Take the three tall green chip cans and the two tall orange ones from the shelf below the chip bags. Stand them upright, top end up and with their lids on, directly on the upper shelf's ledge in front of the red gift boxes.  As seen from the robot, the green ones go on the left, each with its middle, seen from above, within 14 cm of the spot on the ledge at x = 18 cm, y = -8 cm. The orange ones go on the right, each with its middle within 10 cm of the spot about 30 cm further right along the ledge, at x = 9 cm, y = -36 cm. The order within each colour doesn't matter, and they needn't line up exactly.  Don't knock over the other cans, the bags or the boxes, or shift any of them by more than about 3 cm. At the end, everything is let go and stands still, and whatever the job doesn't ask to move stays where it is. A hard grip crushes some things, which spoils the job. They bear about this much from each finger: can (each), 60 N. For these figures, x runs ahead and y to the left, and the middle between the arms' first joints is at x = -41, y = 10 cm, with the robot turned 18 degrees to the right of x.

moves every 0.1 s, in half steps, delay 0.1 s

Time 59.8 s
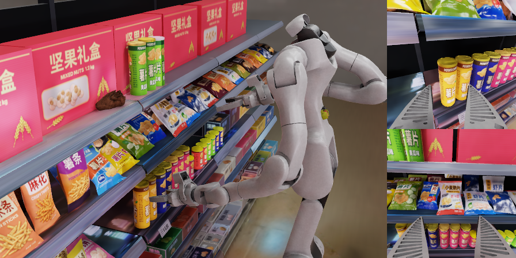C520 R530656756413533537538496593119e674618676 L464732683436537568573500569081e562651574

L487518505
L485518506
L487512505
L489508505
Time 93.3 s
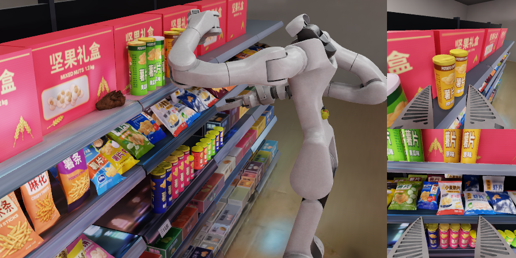C520 R530656756413533537538496593119e674618676 L487585759466536587593501536081e490571608

L509496490e505468485
L507496491e506460483
L504486490
L507490491
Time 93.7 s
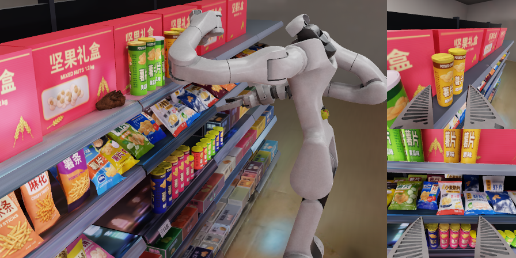C520 R530656756413533537538496593119e674618676 L489585757466536587593501536081e491568606

L507498491
L501498493e504474490
L500496496e505476491
L497488499
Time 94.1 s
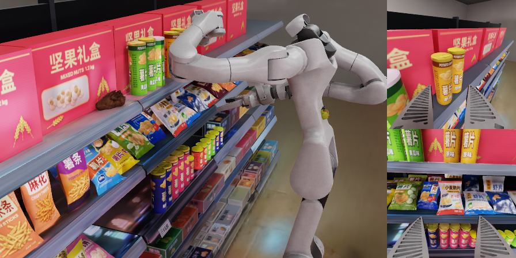C520 R530656756413533537538496593119e674618676 L490585756466536587593501536081e491565604

L500496500
hold
hold
hold
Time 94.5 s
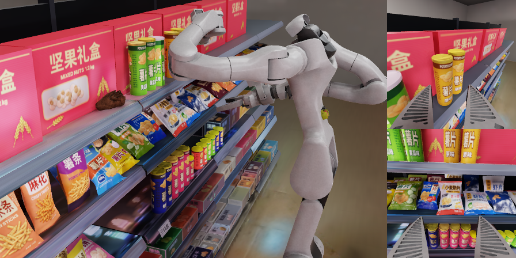C520 R530656756413533537538496593119e674618676 L490584755466536587593501536081e491564604

hold
hold
hold
hold
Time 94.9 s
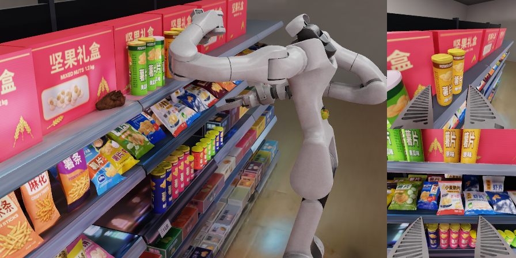C520 R530656756413533537538496593119e674618676 L490585755466536587593501536081e491564604

hold
hold
hold
hold
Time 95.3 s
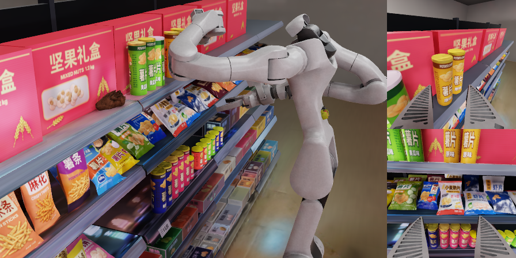C520 R530656756413533537538496593119e674618676 L490585755466536587593501536081e491564604

hold
hold
hold
hold
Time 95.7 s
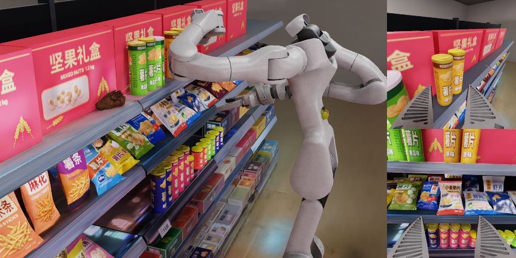C520 R530656756413533537538496593119e674618676 L490585755466536587593501536081e491564604

done
